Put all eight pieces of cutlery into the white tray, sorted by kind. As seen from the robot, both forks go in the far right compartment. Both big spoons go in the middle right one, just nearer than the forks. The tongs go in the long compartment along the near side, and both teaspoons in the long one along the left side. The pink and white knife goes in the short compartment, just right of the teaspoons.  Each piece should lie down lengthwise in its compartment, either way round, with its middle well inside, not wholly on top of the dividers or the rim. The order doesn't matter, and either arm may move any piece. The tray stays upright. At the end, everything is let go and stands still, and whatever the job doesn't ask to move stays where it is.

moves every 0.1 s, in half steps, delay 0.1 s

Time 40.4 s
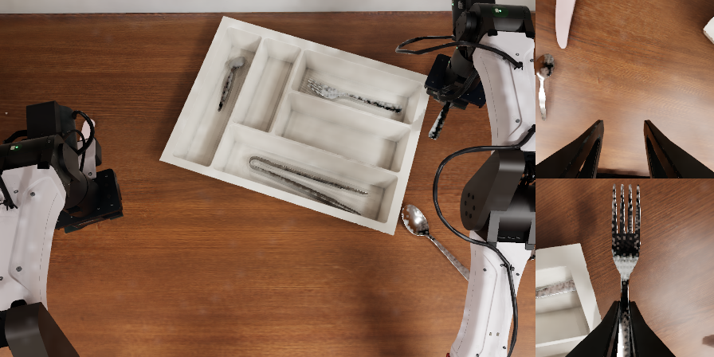C569 R588709360511599507593492465010 L434702302507600507598492518041

R414424533519398511491 L363502458520596509500
R411424531522398510491 L380520464518590508500
R409424535526398510491 L399540471515582507500
R409430535528398511491 L442560482507566503500
R409432535531398510491 L475566488503548499500
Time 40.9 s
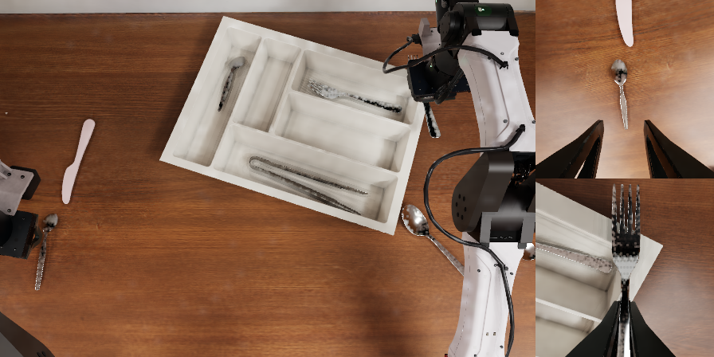C569 R576708363500599511598498521010 L405708294504599514597499475041

R410436533533398509491 L502542496502532496500
R410440529533398509491 L509520500503518495500
R407444519532398508491 L509504504504510495500
R406440522536398508491 L508502506504506495500
R409444520537404506491 L509502504504504495500
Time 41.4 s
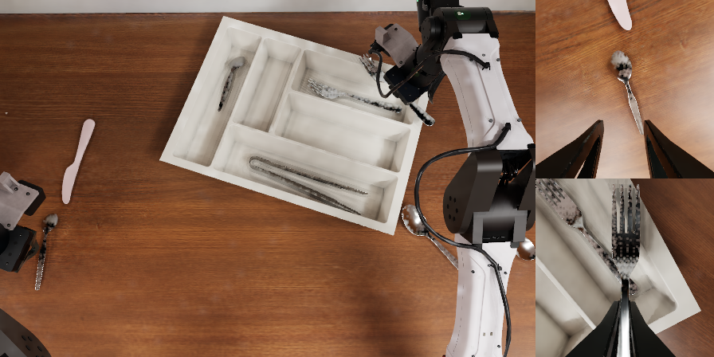C569 R565711367488598517571496570010 L405713293506599514593499463041

R412444519539410507491 L509502504503502495500
R424448516535424505491 L507502503
R433446515534438507491 L504500502
R447434515531456510491
R456430510522470510491
